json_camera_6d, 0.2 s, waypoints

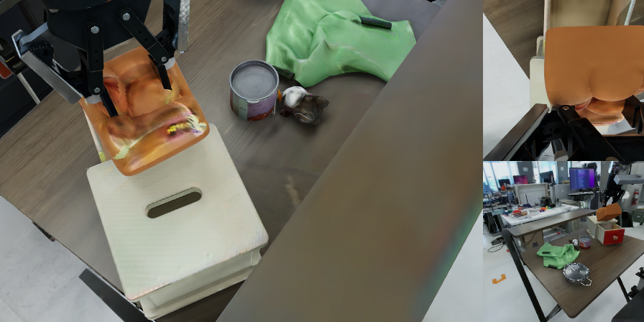R -96 -61 436, 12 61 78, 86 -45 22, 49. Camera 562, 0 -45 -89
{"arm": {"position": [-0.096, -0.061, 0.436], "rotation": [-0.488, -0.649, 0.583, 0.864, -0.452, 0.220], "gripper": 0.049}}

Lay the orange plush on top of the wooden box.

{"arm": {"position": [-0.099, -0.050, 0.426], "rotation": [-0.508, -0.446, 0.737, 0.821, -0.511, 0.256], "gripper": 0.011}}
